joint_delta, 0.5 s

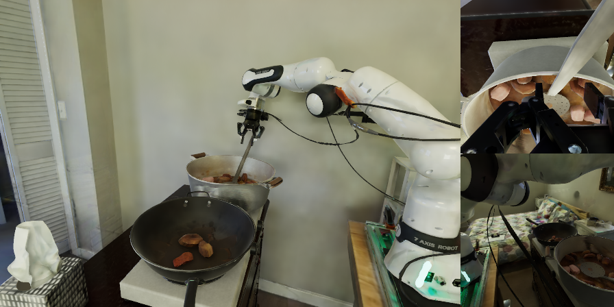R joints -31 55 -22 -45 35 87 -138, 612 -417 272, 6 35 -94, -100 -1 -7, 49. Camera 287 678 537, 34 -90 -27, -93 -36 4

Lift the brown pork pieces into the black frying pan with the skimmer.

R510516495468499536503499
